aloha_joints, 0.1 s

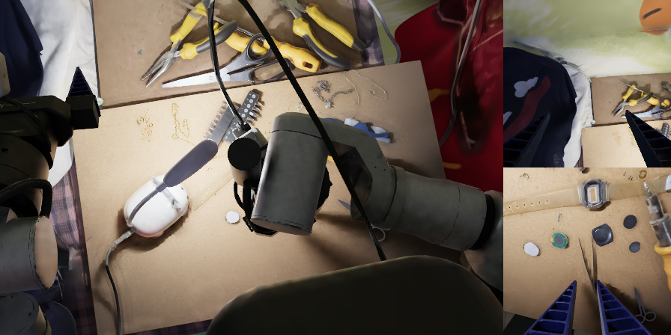R joints -35 -20 51 -104 -34 102 -47, 237 -56 29, -1 2 -100, 38 -92 -2, 28. L joints -8 8 8 -138 14 84 92, 438 222 242, 81 -11 -58, -12 -99 2, 103. Camera 157 16 1033, 15 -3 -99, -20 -98 0
[-0.134, 0.135, 0.131, -2.410, 0.240, 1.463, 1.597, 1.00, -0.612, -0.352, 0.892, -1.814, -0.591, 1.787, -0.818, 0.28]

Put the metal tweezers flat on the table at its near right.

[-0.134, 0.135, 0.131, -2.410, 0.240, 1.463, 1.597, 1.00, -0.645, -0.377, 0.947, -1.772, -0.613, 1.727, -0.801, 0.27]
